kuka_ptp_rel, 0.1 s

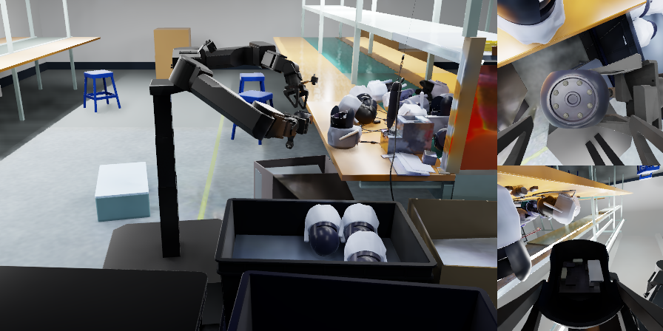R joints -62 47 93 -101 107 1 18, 585 -70 127, 57 82 -1, -82 57 12, 69. L joints 91 -20 -92 96 113 40 -53, 586 -34 181, 16 -42 -90, -54 -80 27, 99. Torso joints 121. Base. Camera 98 -2050 658, 12 93 -34, 99 -13 0

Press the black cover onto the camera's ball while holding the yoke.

R: GRIP(56.8)
L: PTP_REL {A1 -0.06, A2 0.00, A3 0.00, A4 0.00, A5 -0.05, A6 -0.10, A7 0.00}
L: GRIP(100.0)
